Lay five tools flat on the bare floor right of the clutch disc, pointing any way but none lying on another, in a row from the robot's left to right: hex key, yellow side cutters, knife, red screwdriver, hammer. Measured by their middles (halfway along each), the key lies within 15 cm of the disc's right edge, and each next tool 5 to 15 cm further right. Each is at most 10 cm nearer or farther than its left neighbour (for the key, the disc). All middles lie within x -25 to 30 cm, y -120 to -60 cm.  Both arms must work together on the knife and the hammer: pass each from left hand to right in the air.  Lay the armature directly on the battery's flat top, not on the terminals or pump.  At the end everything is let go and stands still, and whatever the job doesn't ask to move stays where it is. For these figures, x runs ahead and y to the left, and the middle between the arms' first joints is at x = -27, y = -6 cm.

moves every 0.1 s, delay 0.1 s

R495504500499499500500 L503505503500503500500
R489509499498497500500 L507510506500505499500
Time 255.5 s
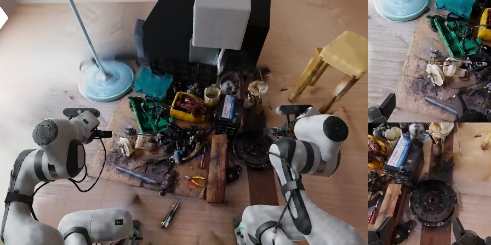C557 R595700369499588548600500503090e580658219 L404701365499588547600501501089e419658216

R480516498497495500500 L513519511500510499500
R472521498496493500500 L518526515500513498500
R465524498495492500460 L522531518499516497460
R462525498495491501460 L524533519499517496460
R461525499495491501460 L525533519498518496460
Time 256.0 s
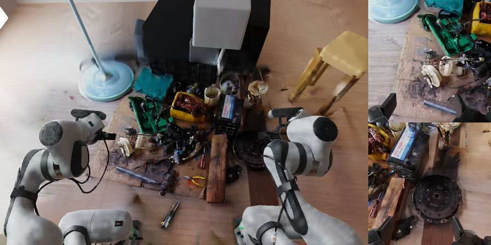C557 R588707367498590544600498509071e582658219 L408710369505588547599501487069e414654219

R462525499495491501460 L525532518498518495472
R462525500495492501468 L525531517498518496488
R462526501495492501477 L525531516498517496494
R462526501495492501493 L525532515498517496500
R462526501495492501500 L526532514498517496500
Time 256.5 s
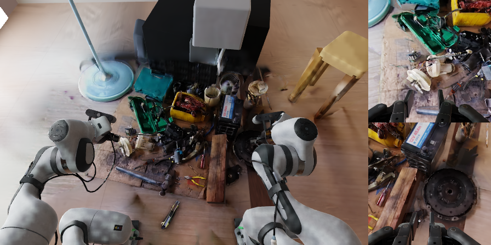C557 R578716366495593538598498519022e586656220 L415720374516589543595498468041e405648227

R462526500495492501500 L526533512498517496500
R462526500495492501500 L526533511498517496500
R461526500494493500500 L526533509498517496500
R461526500494493500500 L525533507499518497500
R461526500494493500500 L525533505499518497500
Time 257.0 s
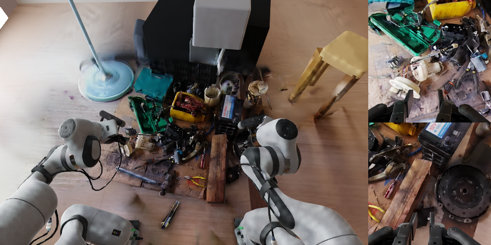C557 R566725364493595531596498529023e590652225 L424733377528589536585495448041e397642240

R461526500494493500500 L526534503498517497500
R461527499494494501500 L526533500498517497500
R461527499494494501500 L526533498498516498500
R461527499495494500500 L525533495498516498500
R461527499495494500500 L525532493498516498500
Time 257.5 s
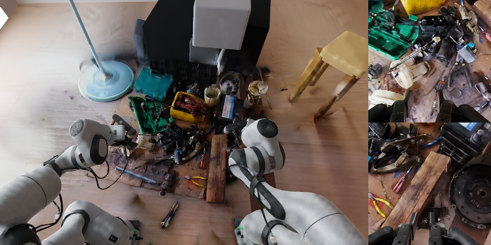C557 R554736363492597523592498540023e591644235 L433746377538589526570491429041e391638254

R461527498494494500500 L524532491498516498500
R461527498494494500500 L524532490498516498500
R461526499494494499500 L523533490499515498500
R460525500494494499500 L522534491499514498500
R459525500494494499500 L520536492499513499500
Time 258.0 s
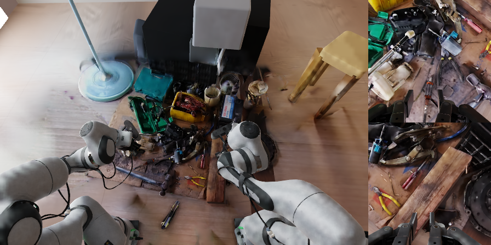C557 R543746361493598517587498549023e590638247 L442758373544588516554488417041e389636268

R458525500494494499500 L519537492498512500500
R458526500494494499500 L514539495499509500500
R458526500493495499500 L509540498499506501500
R458526500493495499500 L503540502500503501500
R458526500493495499500 L500540504
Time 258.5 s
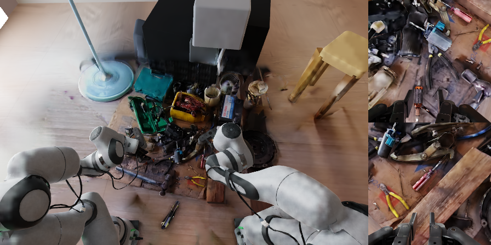C557 R533754360495599511582497557023e585633260 L448770370547588509544486412041e389635281

R458527499494494499500 L499535505
R458527499494494499500 L499530506
R459528499495494499500 L500521506e513502529
R461529499495495498500 L500515506e511502521
R464531500495495497500 L499508505
